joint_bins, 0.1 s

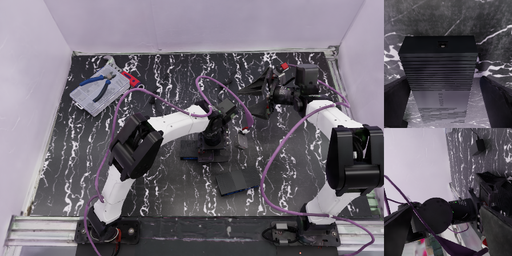R joints 2 97 61 -2 -61 57, 371 -127 187, 34 89 -30, -13 -28 -95, 86. L joints -49 125 95 -54 6 41, 274 -3 16, -1 -15 -99, -100 0 1, 86. Camera -171 13 959, 50 3 -87, 1 -100 -3

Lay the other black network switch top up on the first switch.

128 128 128 128 128 128 255 128 128 129 127 128 128 255
